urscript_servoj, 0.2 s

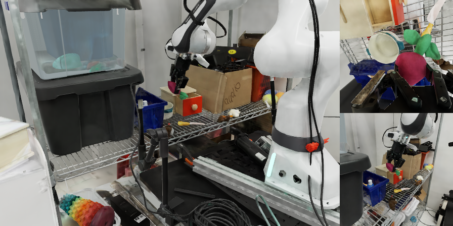R joints -31 32 26 -115 -8 161 -84, 677 -43 177, 30 13 -95, -95 18 -27, 53. Camera -428 650 569, 80 -48 -37, -52 -85 -1
servoj([-0.5450, 0.5596, 0.4526, -2.0062, -0.1411, 2.8058, -1.4743])
rq_move(100)

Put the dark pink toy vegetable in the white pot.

servoj([-0.5594, 0.6559, 0.4854, -1.8804, -0.0544, 2.8262, -1.4240])
rq_move(218)
